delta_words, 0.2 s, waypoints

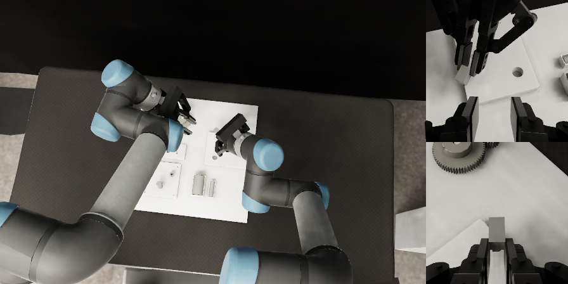R 24 1321 378, -40 81 42, 72 0 69, 11. L -77 1239 385, 60 76 -24, -38 1 -92, 26. Camera 1381, 0 97 26, 100 0 0

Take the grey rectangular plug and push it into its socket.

R left 23 up 18 near 9 tipaway 2 ccw 13 tipleft 3 close 11 L near 1 tipaway 0 open 1
